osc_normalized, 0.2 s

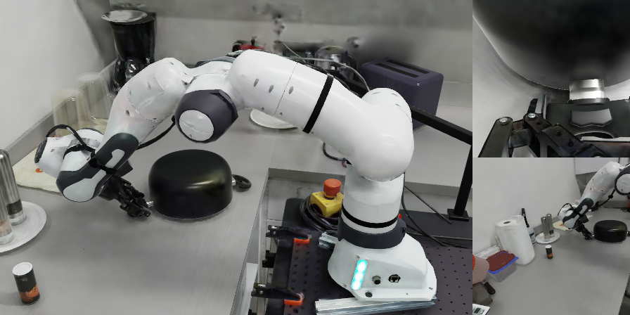R 576 -231 14, -58 -42 -70, -56 83 -4, 83. Camera 112 862 834, 16 -85 -50, -98 -18 0

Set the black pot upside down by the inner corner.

[-0.001, 0.004, 0.000, 0.000, 0.000, 0.000, 0.03]
